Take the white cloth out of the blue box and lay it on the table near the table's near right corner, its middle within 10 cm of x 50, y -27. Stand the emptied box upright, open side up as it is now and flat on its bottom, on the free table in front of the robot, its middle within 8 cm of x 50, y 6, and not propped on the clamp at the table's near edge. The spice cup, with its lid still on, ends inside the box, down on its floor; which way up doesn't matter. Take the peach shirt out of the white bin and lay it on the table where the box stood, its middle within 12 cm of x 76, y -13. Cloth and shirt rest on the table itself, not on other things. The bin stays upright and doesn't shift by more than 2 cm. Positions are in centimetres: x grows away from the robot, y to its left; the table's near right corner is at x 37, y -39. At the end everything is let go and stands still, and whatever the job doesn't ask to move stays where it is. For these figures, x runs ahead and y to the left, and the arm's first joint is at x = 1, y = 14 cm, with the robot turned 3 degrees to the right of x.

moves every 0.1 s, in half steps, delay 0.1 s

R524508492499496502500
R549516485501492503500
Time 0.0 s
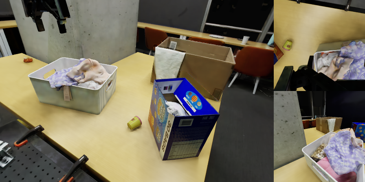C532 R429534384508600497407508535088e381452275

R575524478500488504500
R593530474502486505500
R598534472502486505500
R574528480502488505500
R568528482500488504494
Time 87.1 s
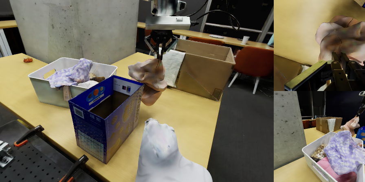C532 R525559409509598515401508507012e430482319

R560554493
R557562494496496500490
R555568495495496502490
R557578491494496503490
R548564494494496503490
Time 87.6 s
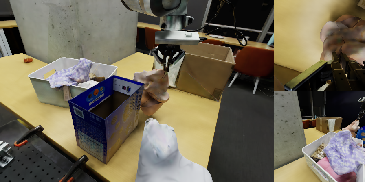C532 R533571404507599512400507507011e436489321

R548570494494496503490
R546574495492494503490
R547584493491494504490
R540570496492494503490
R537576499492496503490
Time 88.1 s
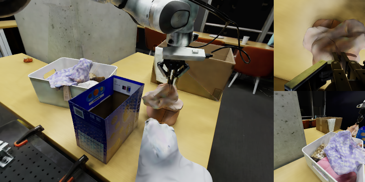C532 R539584400504600508400503506011e442500323

R531578501490496502490
R529578501490496502490
R526574502491494500490
R525556504492494498490
R521548502492496498490
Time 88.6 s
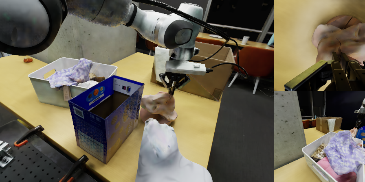C532 R541596399500600505400500506010e446512325

R518542500492496498490
R515542497492496498490
R514540496492496498491
R514538496492496498491
R513536498492496498491
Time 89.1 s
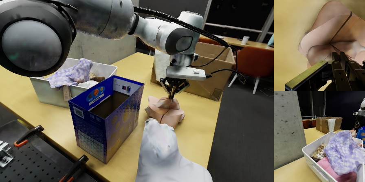C532 R542600400499600504400499506010e448520325

R513532498493496496491e506582505
R512534499493496496491e504580505
R510528498493496496491
R508522497495498497491
R506516497496498495491
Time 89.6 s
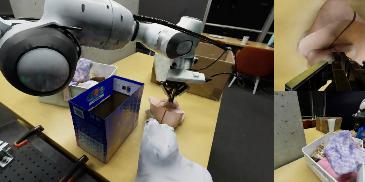C532 R543604400498600502400498505010e449529326

R506514497495498497491
R505512496495498497491
R505512496495498497491
R505510498496498495491
R506502501
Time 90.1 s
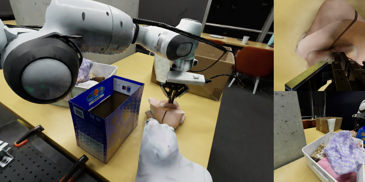C532 R543606399499600501400498505010e449532326

R505496503
R504496502
hold
hold
hold
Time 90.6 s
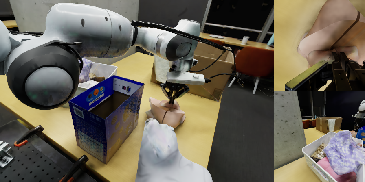C532 R543606399500600500400500504010e449535326

hold
hold
R500498500500502500535
R499498502500502500535
R499498502500500500533
R497498501499500502523
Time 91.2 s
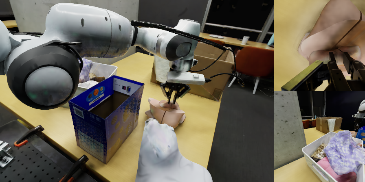C532 R544606399501600500400501504031e449535326

R496498503499500502513
hold
hold
hold
hold
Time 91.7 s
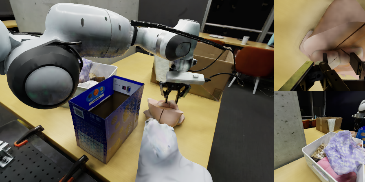C532 R543606399501600500400501504045e449535326

hold
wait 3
R501474498
R501450498
R499410497
R498380499
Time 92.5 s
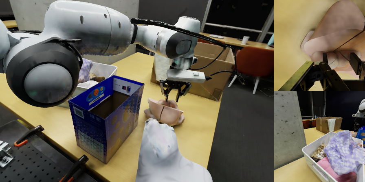C532 R544601399501600500400501504045e449532326

R493364492
R489358483
R484378474500500504518
R484412471501500503518
R478418461501500503515e464332470
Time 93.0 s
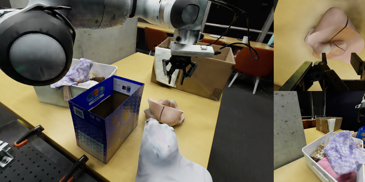C532 R542576397501600500400501505058e447518325

R465418446501498503521e448300457
R453404430502498501516e432282444
R442404422498496504526e430296440
R417446404493496514519
R415540412486494522509
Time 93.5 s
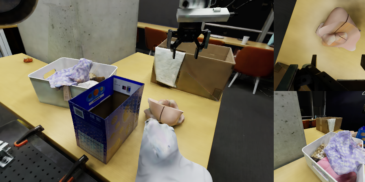C532 R543544392510599506401510507088e442497320

R432594435486494522500
R461588466493494514500
R489544492498492504500
R501510503503492499500
R505492507505492496500
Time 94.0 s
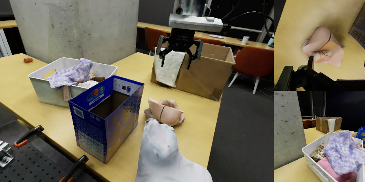C532 R534558383499600498400499506088e437486316

R507488508505494496500
R506494505
R505502503
R506508501
R504510500
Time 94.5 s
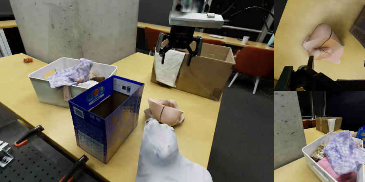C532 R534555384501600500400501504088e436484315

R504506502
R504504502
R504502505
R504502505
R504502505
R505502503
R505502503
R505500503
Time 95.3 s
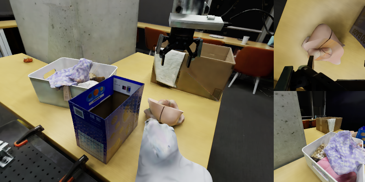C532 R534556384500600500400500504088e436484315

R504498502
R504498502
hold
hold
hold
